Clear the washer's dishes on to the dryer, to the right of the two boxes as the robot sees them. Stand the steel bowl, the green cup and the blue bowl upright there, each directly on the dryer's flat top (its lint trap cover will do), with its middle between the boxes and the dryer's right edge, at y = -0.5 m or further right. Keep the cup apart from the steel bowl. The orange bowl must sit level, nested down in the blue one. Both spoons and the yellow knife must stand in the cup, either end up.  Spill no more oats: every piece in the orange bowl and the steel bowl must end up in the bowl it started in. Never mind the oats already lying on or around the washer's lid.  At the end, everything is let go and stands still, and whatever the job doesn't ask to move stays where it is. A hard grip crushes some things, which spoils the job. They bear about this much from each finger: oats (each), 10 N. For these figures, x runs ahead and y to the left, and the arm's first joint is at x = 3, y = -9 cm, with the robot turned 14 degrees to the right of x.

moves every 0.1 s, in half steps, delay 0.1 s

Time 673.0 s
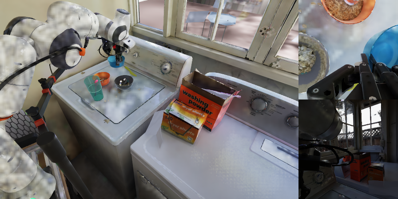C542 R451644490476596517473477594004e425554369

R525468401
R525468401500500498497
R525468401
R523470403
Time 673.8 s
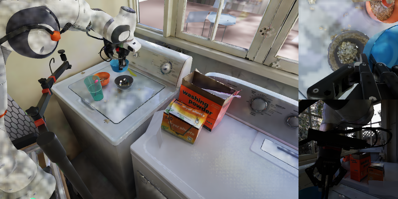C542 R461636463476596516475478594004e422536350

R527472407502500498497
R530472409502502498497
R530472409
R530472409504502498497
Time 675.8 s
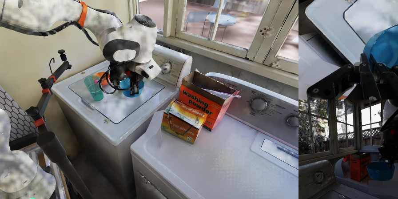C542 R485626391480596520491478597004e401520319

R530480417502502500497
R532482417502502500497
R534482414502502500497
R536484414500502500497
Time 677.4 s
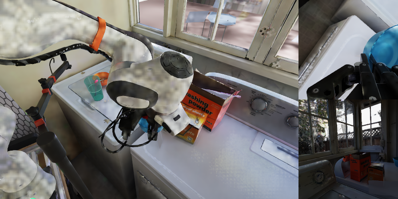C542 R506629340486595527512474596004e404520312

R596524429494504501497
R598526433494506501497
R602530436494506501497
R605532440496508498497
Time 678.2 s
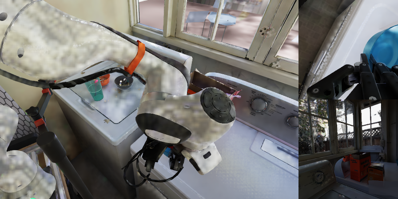C542 R524637322488596527524477594004e422525312

R617552463498510498497
R620554469498510498497
R620556473498510498497
R620558475498510498497
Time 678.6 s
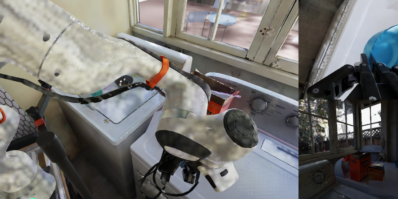C542 R535644316490596528531476592004e433531313

R615564479498510498497
R607568484498510500497
R585554490496506500497
R570554497
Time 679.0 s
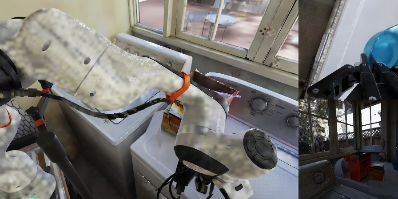C542 R547654312492595529537476590004e444539313

R557550503
R549546503498500498497
R545542504
R541532504
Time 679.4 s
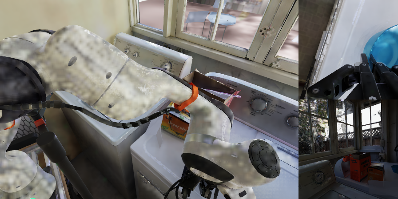C542 R550661312491596528538477590004e449544313

R537528507
R535524507
R533524507
R533524507
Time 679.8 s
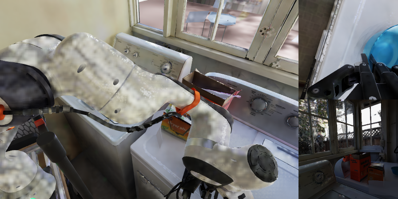C542 R551664312491596528539478589004e451546313

R531526507
R531524507
R531518507
R531512507
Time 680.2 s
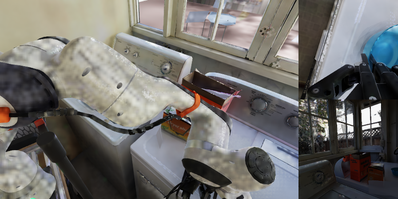C542 R551666312491596528540478589004e452547313

R531508507
R531506507
R529506505
R520506502
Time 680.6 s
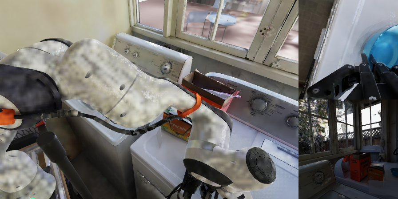C542 R553667312492596528538477590004e453548313

R512504499
R504502500
hold
R494500501
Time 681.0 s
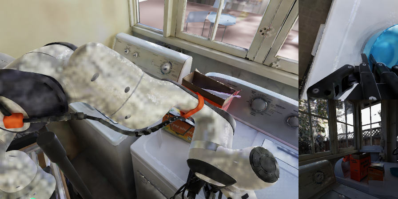C542 R555668312493596527537477590004e454550313

R494500501
R494500501
R494500501
R494500501
R494500501
R494498501
R494498501
R494498501
R496498500
hold
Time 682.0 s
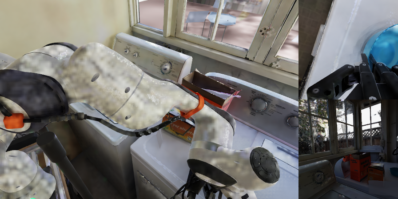C542 R555668312492596528537477590004e454550313

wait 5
R498498498500502500537
R498496498500502500537
R498496498500502500534
R500492498500502498526
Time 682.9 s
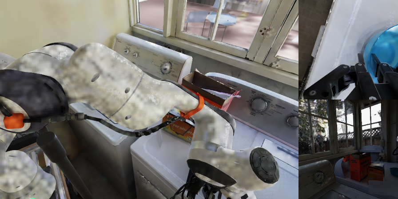C542 R555668312492596528537477590019e454550313

R503468492500502498518
R505446486500502498509
R495424494
R486410503498502500500
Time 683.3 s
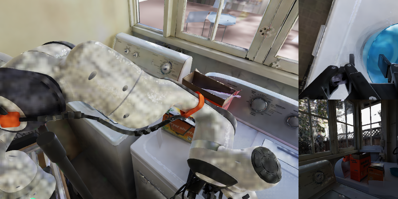C542 R555664312493596528537477590041e452547313

R469420529494504503500
R452436549492504505500
R440454564490504505500
R434464572490504505500
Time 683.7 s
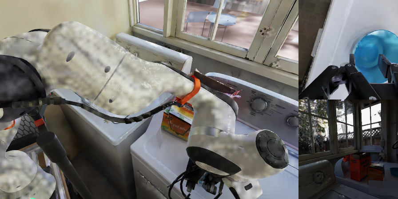C542 R552653316492595529539476589040e447542314

R434466570488504503500
R438466564488504501500
R442466562488506501500
R444466564490506499500
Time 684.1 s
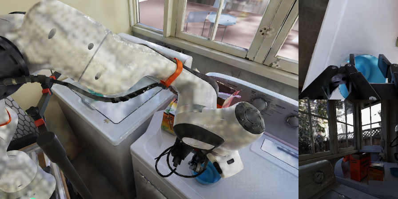C542 R543649328488596527541480589040e440536317

R446468563490506499500
R446470565490506497500
R448470567490506497500
R448472567490506497500
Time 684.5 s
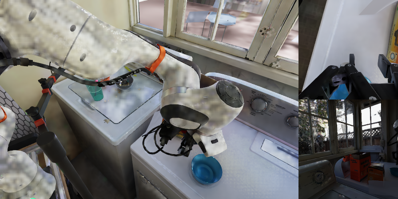C542 R533644340486596524543484589040e432531319

R450472569490506497500
R450472571492506497500
R454472569492506497500
R454474571492506497500
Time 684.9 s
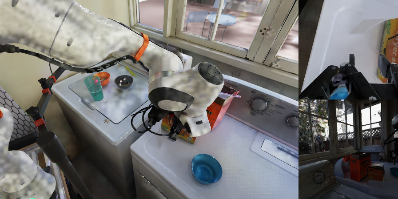C542 R524640352485596523545487588040e425527320

R456476570492506497500
R456476570492506497500
R457478572492506497500
R459480574492506497500
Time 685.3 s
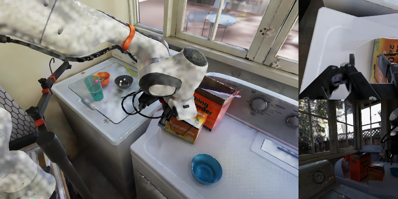C542 R517637362484596521547489587040e421525321

R459480574492506497500
R461482574492506499500
R461484576494506499500
R461484576494506499500
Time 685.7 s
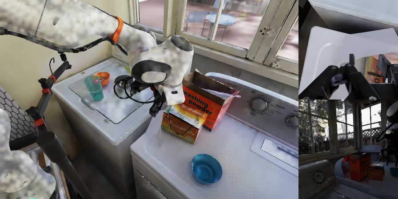C542 R509634376482596519549492587040e417524323

R461486576494504499500
R461488578494504499500
R461490578494506499500
R463490580494506499500
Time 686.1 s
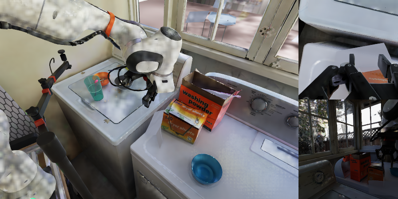C542 R501633389481596518551494586040e415524325

R465492580494506499500
R467492581494506499500
R472494585496506498500
R474494589496506498500
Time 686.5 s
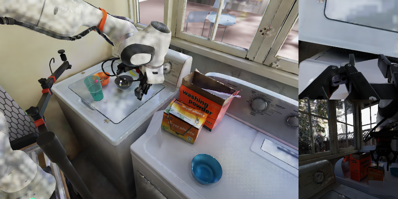C542 R493632400479596517553497585040e413524327

R477496593496506500500
R479500594496506500500
R479504598496506502500
R477508599494508503500
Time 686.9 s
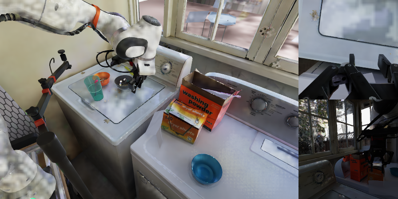C542 R485632412478596516554498584040e413524330

R475508601494508503500
R475508601494508505500
R473508601494506505500
R473508599494506505500
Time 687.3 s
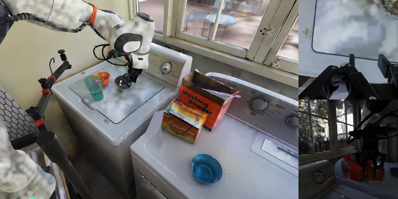C542 R479632423476596515557501582040e414526334

R471508599494506505500
R471508599495506507500
R469510599495508507500
R469510601495508507500
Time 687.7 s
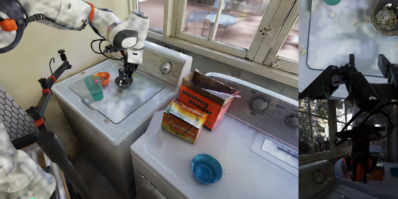C542 R471634436473595514559505581040e417529340

R469512601495508507500
R468512603493508507500
R468512603493506507500
R468512603493506507500
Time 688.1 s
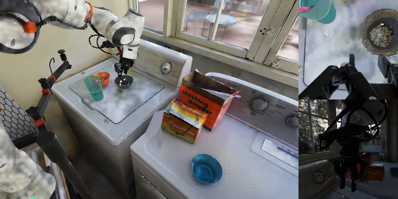C542 R464635449470595512561509579040e419532346

R468514603493506507500
R467516601493508507500
R467518601493508507500
R467518601492508505500
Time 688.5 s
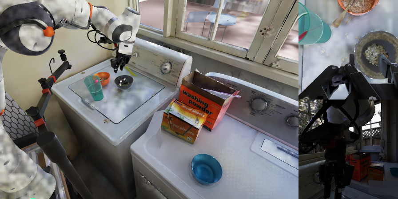C542 R457636459467594511562513577040e420537353

R466518604492508505500
R466518604492508505500
R466520604492506505500
R467520601492506505500
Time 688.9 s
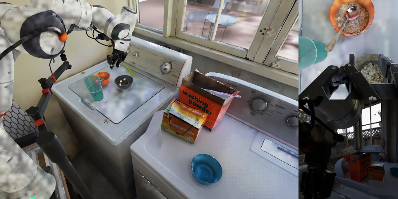C542 R448637473463592509564518575040e422544361

R483518578494506503500
R487522572496506502500
R488524563496506502500
R488524559496506502500
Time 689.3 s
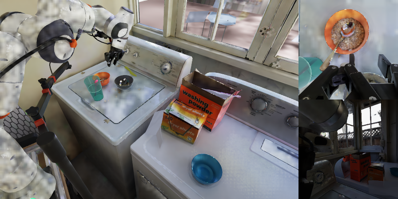C542 R443639481461592508565521573040e422551368

R491520551
R492524541
R495526531
R498528524
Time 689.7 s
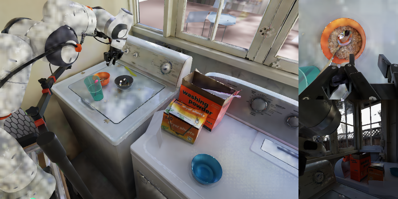C542 R440642486459591508565523572040e423555371

R500526522
R500526522
R500526522
R498526524
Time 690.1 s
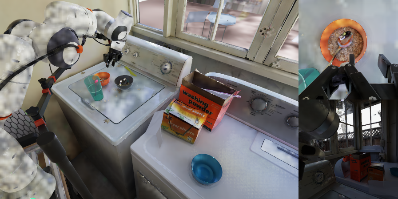C542 R439644486459591507565524572040e423557372

R500522524
R504518524
R506514524
R508512521
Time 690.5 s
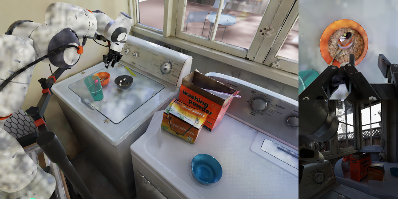C542 R438646486459591506565524572040e423558373

R508510521
R508510521
R508510519
R505508516
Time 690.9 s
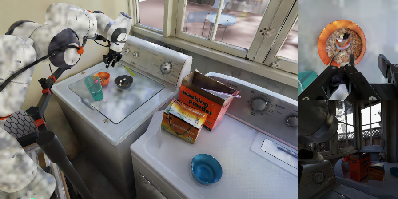C542 R438647488460591507566523572040e423558373

R503506510
R502502504
hold
hold
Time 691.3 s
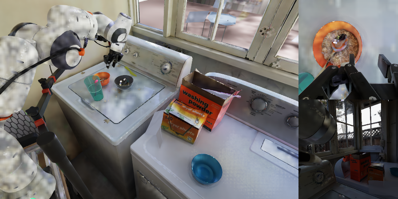C542 R439648490461592508566522571040e423560374

R500496498
R500498496
R500498496
R500500496
R500500496
R500500496
R500500496
R500500496
R500500496
R500500496
R500500496
R500500496
R500500496
R500500496
R492516497
R484534500
R476554502
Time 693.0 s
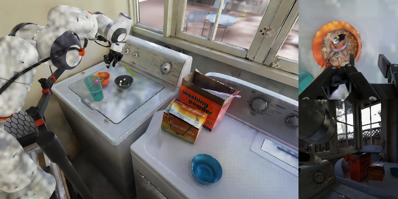C542 R439648489460592508566523571040e423560375

R471566511
R469572515
R469572517
R475556516
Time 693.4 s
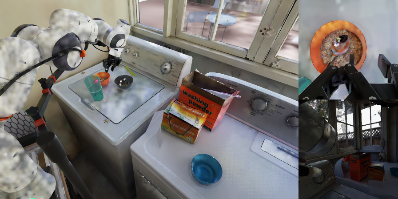C542 R434658489460591506566524571040e422562376

R483542516
R491522513504500500460
R497510512504500500460
R499504512504500500463
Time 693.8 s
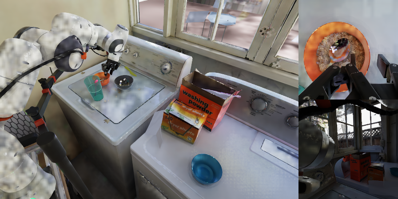C542 R432663489460591506566525571033e422564377

R499504512504500498472
R499504512504500498481
R499504512504500498490
R499504510
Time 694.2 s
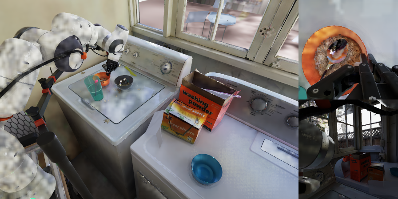C542 R432663490460591506566524571004e422564377

R499506510
R499492506
R500478504
R502452502
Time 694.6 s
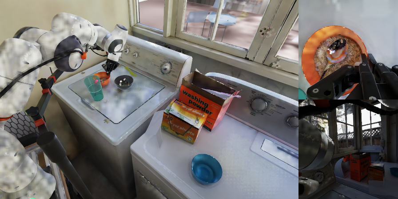C542 R432663491460592507566523571004e421564377

R502426500
R502410496
R499402490
R499424486
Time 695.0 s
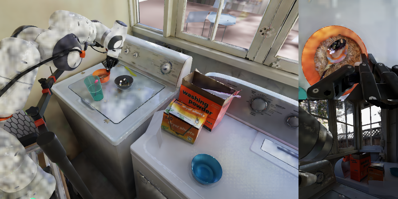C542 R433656493461592509566521572004e421562377

R499450484494502503497
R499472484494502503497
R499486484494502503497
R499488484494502503497
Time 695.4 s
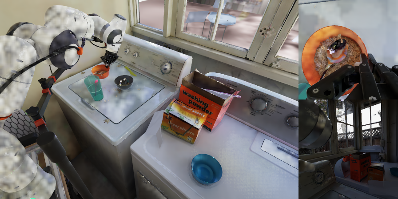C542 R433650493462592510566520572004e420560376

R499488484494502503497
R499486486
R499486490
R499488494
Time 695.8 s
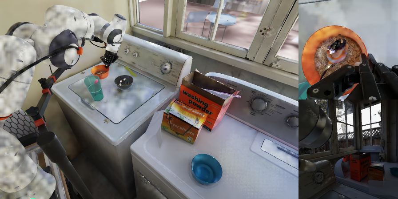C542 R432650491461592508566522571004e420559375

R500492498
hold
hold
R498504500
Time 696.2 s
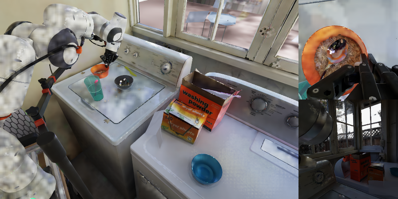C542 R432648491461592507567523571004e420559375

R498504500
R498504500
R498504500
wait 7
R523490484500502500497
R543478466500506500497
R552472457500508500497
R559462444502510500497
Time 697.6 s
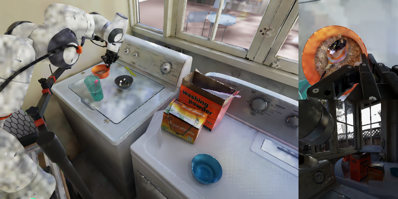C542 R435648489461592508568523569004e421558374

R560458436502510500497
R558456432502510500497
R558458428502510500497
R557460426502510498497
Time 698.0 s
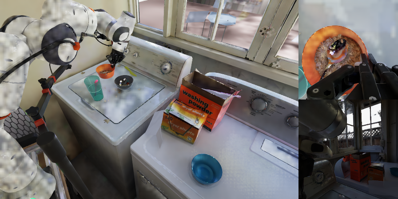C542 R446643482461591511573524565004e423552368

R555462426502510498497
R553464427502510498497
R553464427502510498497
R551466427502510498497
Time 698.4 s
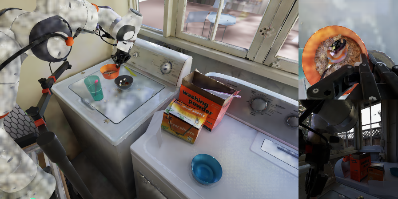C542 R456638472461591513577524559004e424546361

R551466425502510498497
R551466425502510498497
R549466425502508498497
R547468423502508500497
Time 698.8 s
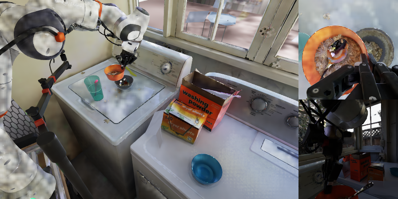C542 R467633460463592516581524553004e424540354

R547468421502508500497
R543470422502508500497
R543468420502508500497
R541468420502508500497
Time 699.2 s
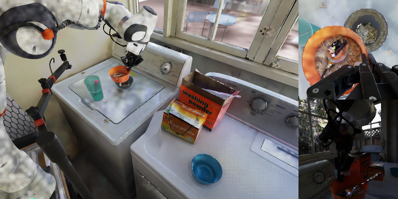C542 R475630451464592518585523548004e424536349

R539468418502508500497
R539470418500508500497
R537472418500506500497
R537472418500506502497
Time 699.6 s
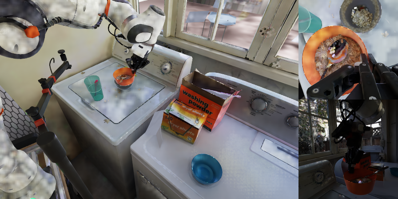C542 R483626439466592521588523542004e423533343

R537472418502506502497
R537474418502508502497
R536474416502508500497
R534476416500506500497
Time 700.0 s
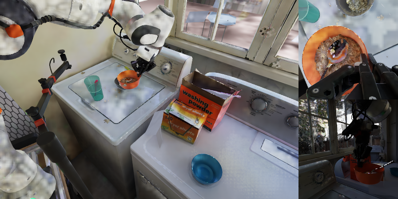C542 R492623425467592524590523536004e422530337

R533476419500506500497
R533476419500506500497
R533478419500506500497
R532478417500506500497
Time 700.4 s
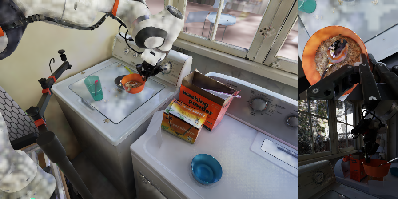C542 R499621413469592525593523530004e422528333

R532480417500506500497
R534480416500506500497
R534480416500506500497
R534482416500506500497
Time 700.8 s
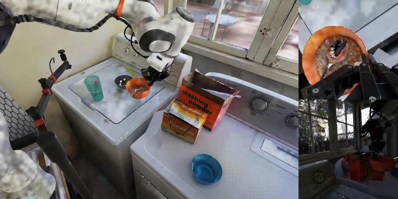C542 R505619402470592527594523525004e421527330

R534484416500506500497
R534484416500506500497
R534486416500506500497
R535486418500506500497
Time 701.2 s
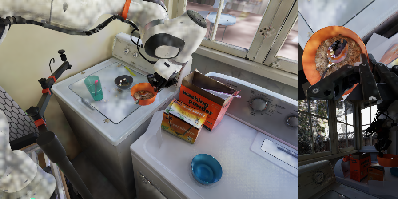C542 R512618389472592529595523519004e422527326

R537488418500508500497
R539490420500508500497
R543490422500508500497
R545490423500508500497
